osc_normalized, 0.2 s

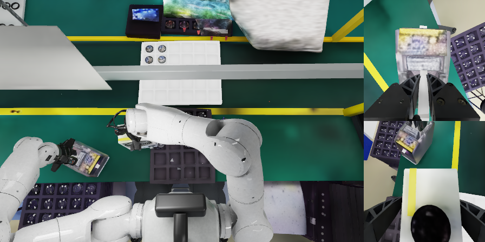R 294 205 239, -5 35 -94, 99 14 0, 88. L 207 495 161, -1 0 -100, -90 43 0, 14. Camera 154 -1 1113, 23 0 -97, 0 -100 0

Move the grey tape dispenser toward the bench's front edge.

[-0.009, 0.075, 0.001, 0.003, -0.004, 0.029, -0.05, -0.023, 0.055, -0.004, 0.001, -0.001, 0.087, 1.00]
